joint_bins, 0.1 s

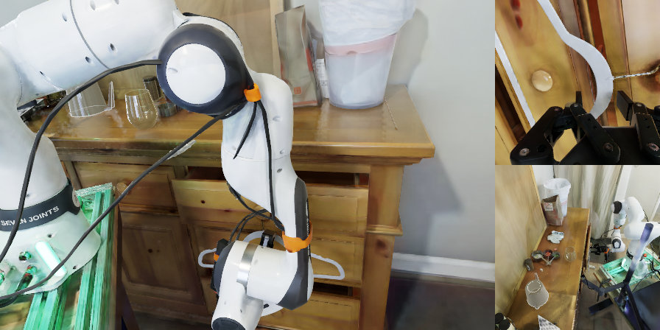R joints -18 76 -1 -113 107 99 -86, 447 95 -275, 54 81 -22, 30 6 95, 50. Camera 218 -589 346, 24 85 -46, 94 -32 -10

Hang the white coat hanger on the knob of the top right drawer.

128 128 128 128 128 128 128 145
